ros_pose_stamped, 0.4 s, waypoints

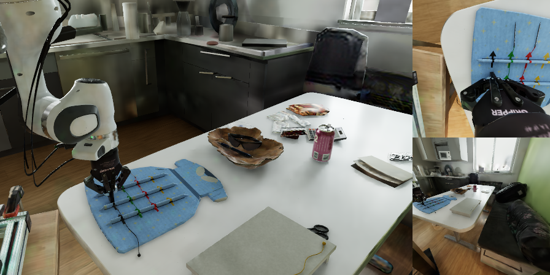R 285 280 20, 1 0 -100, 98 20 1, 1. Camera 277 -510 572, 32 84 -44, 93 -36 0
pose: {position: {x: 0.2854, y: 0.2800, z: 0.0195}, orientation: {x: 0.631, y: 0.776, z: 0.002, w: 0.002}}
gripper: {position: 0.0007}

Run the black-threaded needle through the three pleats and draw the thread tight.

pose: {position: {x: 0.2785, y: 0.3026, z: 0.0165}, orientation: {x: 0.635, y: 0.773, z: -0.001, w: 0.002}}
gripper: {position: 0.0004}
